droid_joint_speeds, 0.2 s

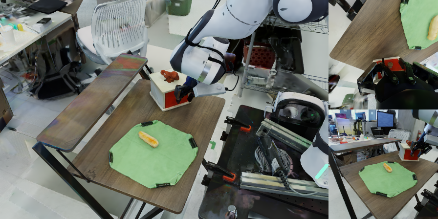R joints 15 30 -18 -129 81 172 -39, 559 -108 75, 35 -1 -93, 59 78 22, 54. Camera 204 800 874, 33 -67 -66, -90 -44 0

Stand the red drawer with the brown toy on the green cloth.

[-0.04, 0.08, 0.01, 0.09, 0.00, -0.02, -0.01, 0.38]
